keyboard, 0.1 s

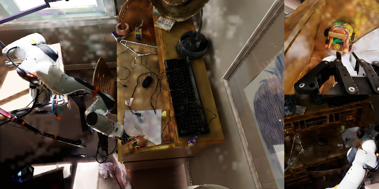R -98 1191 282, 47 87 -11, -35 30 89, 22. Camera 1320, -1 90 44, 100 1 0

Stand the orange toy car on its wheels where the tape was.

-
